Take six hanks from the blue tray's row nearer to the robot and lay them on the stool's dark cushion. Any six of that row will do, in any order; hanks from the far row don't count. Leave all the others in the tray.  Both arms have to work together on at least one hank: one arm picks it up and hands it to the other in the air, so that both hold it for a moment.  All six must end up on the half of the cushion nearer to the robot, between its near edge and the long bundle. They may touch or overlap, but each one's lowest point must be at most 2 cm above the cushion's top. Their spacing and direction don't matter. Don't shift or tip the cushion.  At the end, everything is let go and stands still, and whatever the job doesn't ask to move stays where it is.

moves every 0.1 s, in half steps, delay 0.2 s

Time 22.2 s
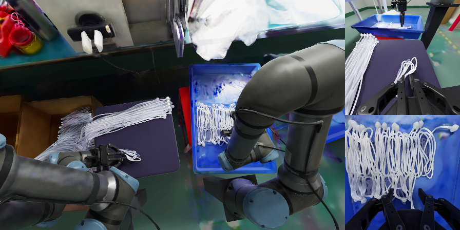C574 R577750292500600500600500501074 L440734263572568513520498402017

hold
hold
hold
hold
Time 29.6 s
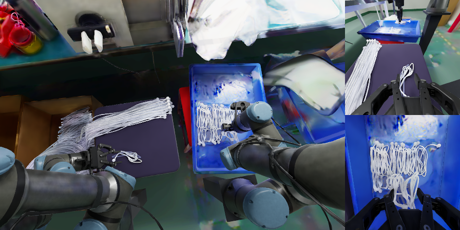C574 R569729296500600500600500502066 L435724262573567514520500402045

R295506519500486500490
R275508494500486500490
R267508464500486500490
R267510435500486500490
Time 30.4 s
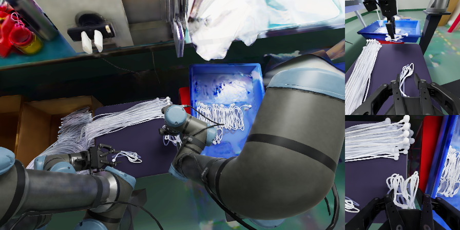C574 R494732290500600500598500519066 L435724262573567514520500402045

R402506410500492500490
R441504441
R475502473
R494500494
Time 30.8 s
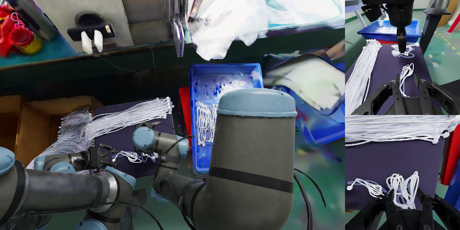C574 R471733271500600500597500525066 L435724262573567514520500402045

hold
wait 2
R500512500
R500524500
R500532500
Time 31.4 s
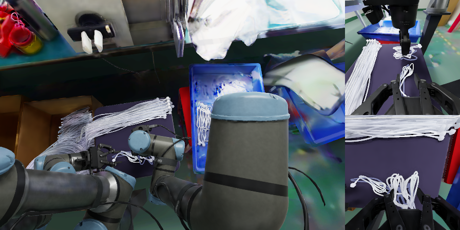C574 R469733269500600500597500525066 L435724262573567514520500402045

R500532500
R500532500
R500532500
R500524500
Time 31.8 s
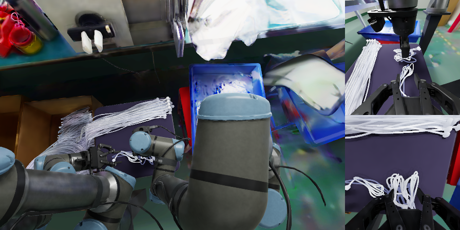C574 R469739269500600500597500525066 L435724262573567514520500402045

R500516500
R500506500500500500514
R500502500500500500511
R498500499500500500511
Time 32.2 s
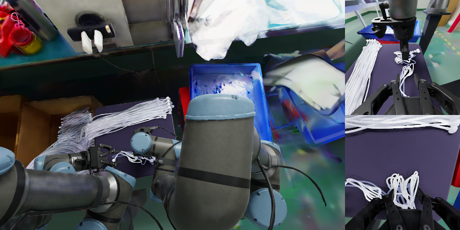C574 R469743269501600500597500525066 L435724262573567514520500402045

R498498499500500500507
R500488500
R500476500
R500468500
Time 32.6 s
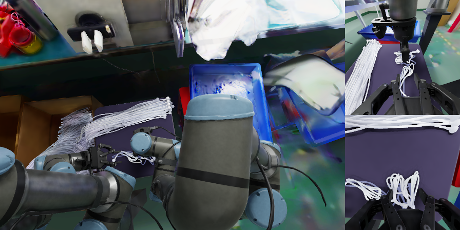C574 R469743269501600500597499525077 L435724262573567514520500402045

R500468500
R500468500500500500460
R500468500500500500460
R500466500500500500460
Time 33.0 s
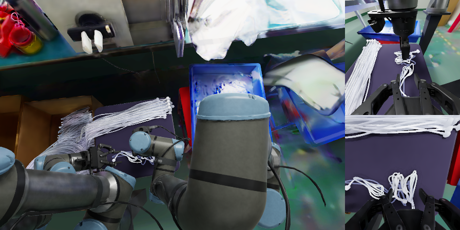C574 R469737269501600500597499525077 L435724262573567514520500402045

R500468500500500500461
R500466500500500500475
R500468500502500501487
R500466500
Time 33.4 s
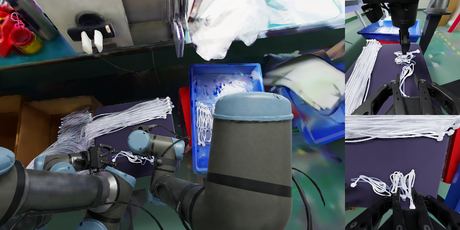C574 R469732269501600500597499525029 L435724262573567514520500402045

R500468500
R500480500
R497490501
hold
